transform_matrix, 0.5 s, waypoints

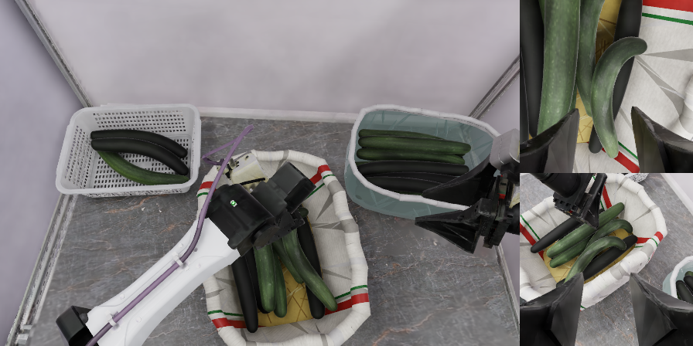R 280 -227 416, 42 85 -32, 89 -45 -2, 45. L 326 -21 222, 48 -10 -87, 40 -86 32, 50. Camera 70 20 888, 49 -1 -87, 0 -100 1
right matrix: 0.162 0.894 0.417 0.280 0.276 -0.447 0.851 -0.227 0.947 -0.023 -0.319 0.416; gripper: 0.045
left matrix: 0.778 0.400 0.484 0.326 0.504 -0.858 -0.102 -0.021 0.374 0.323 -0.869 0.222; gripper: 0.050

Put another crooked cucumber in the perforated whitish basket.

right matrix: 0.163 0.894 0.417 0.280 0.275 -0.447 0.852 -0.226 0.948 -0.024 -0.319 0.415
left matrix: 0.799 0.427 0.424 0.279 0.511 -0.854 -0.102 -0.060 0.319 0.298 -0.900 0.194
